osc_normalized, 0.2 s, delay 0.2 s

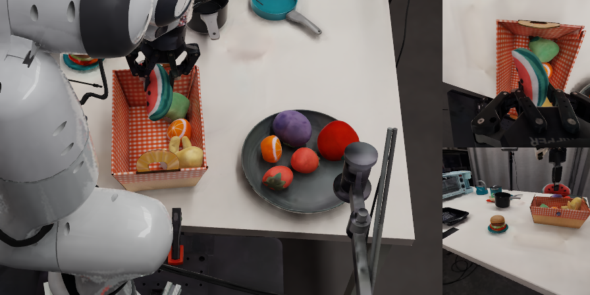R 429 -61 168, -10 16 -98, 20 -97 -17, 43. Camera -388 -197 1107, 58 1 -81, 2 -100 0

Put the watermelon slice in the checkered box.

[-0.002, 0.000, 0.000, 0.004, -0.001, -0.001, 0.92]
